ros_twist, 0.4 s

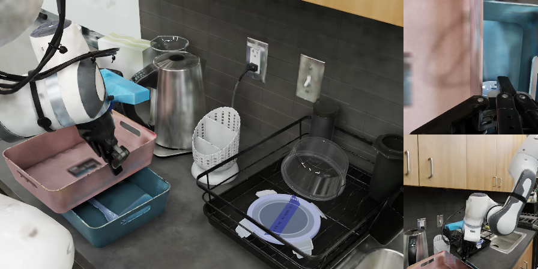R 369 211 133, 28 -1 -96, -4 -100 0, 0. Camera -141 -479 755, 63 56 -54, 66 -75 0

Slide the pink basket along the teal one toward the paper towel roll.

twist: {linear: {x: -0.001, y: -0.032, z: 0.190}, angular: {x: 0.01, y: 0.00, z: -0.01}}
gripper: {position: 0.040}
